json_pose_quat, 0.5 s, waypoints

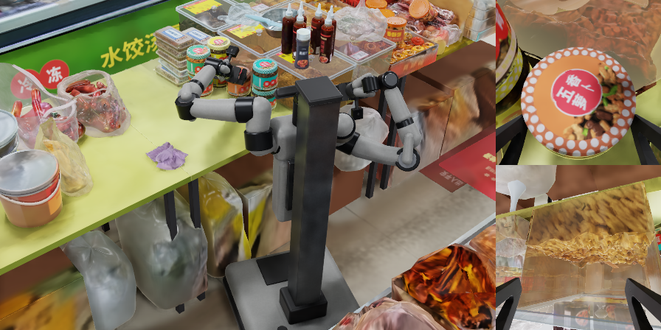R 269 -269 149, 76 0 -65, 0 100 0, 89. L 608 65 95, 58 -54 -61, -68 -73 1, 89. Base. Camera -1677 710 1515, 75 -23 -62, -29 -96 0
{"right": {"position": [0.269, -0.269, 0.149], "rotation": [0.420, -0.001, 0.908, 0.002], "gripper": 0.089}, "left": {"position": [0.608, 0.065, 0.095], "rotation": [0.167, 0.836, -0.324, 0.410], "gripper": 0.089}, "base": [0.000, 0.000, 0.000]}

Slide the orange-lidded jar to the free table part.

{"right": {"rotation": [0.420, -0.002, 0.908, 0.001], "gripper": 0.088}, "left": {"rotation": [0.164, 0.837, -0.325, 0.409], "gripper": 0.049}}
